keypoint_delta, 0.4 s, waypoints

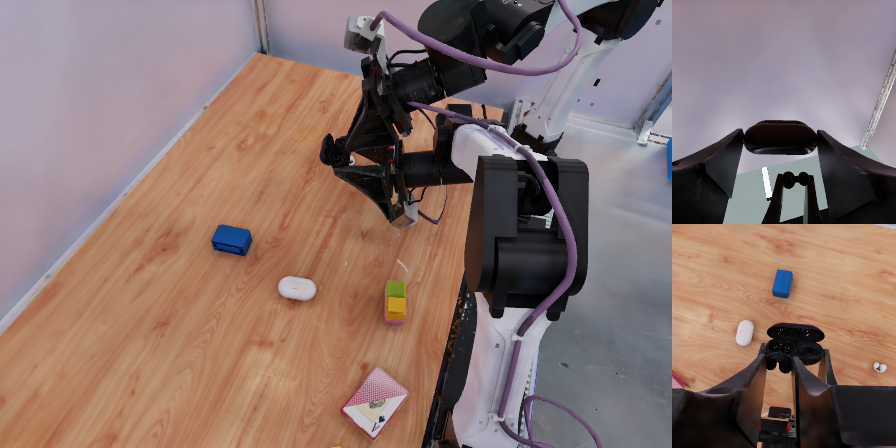R 26 428 493, -88 48 1, 4 4 100, 26. L 18 489 506, -96 25 11, -13 -4 -99, 68. Camera 700, 0 79 61, 100 0 0

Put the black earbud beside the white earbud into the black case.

R475519501501501507501500498 L500500500502501515498500485
